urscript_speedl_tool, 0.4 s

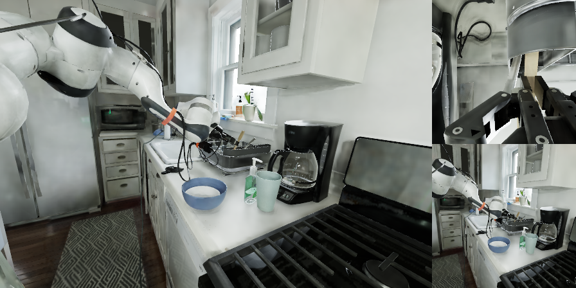R 107 184 881, 80 45 39, -44 -2 90, 13. Camera 365, 1 21 98, 100 -4 0

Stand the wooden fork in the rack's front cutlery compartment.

speedl(in_tool([0.015, 0.000, 0.000, 0.00, 0.01, 0.00]), a=5)
rq_move(255)
